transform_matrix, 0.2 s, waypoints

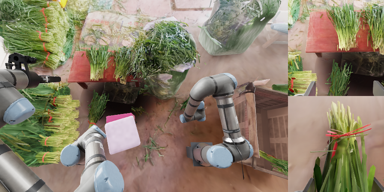R 541 -547 25, 55 -31 -78, -49 -87 0, 88. L 378 493 671, 50 1 -87, 0 -100 0, 88. Camera 71 9 1229, 36 0 -93, 1 -100 0
right matrix: 0.681 -0.486 0.548 0.541 -0.377 -0.874 -0.307 -0.547 0.628 0.003 -0.778 0.025; gripper: 0.088
left matrix: 0.867 0.003 0.499 0.378 0.000 -1.000 0.005 0.493 0.499 -0.004 -0.867 0.671; gripper: 0.088

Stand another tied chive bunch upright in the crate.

right matrix: 0.680 -0.485 0.550 0.540 -0.376 -0.874 -0.307 -0.546 0.629 0.002 -0.777 0.025; gripper: 0.046
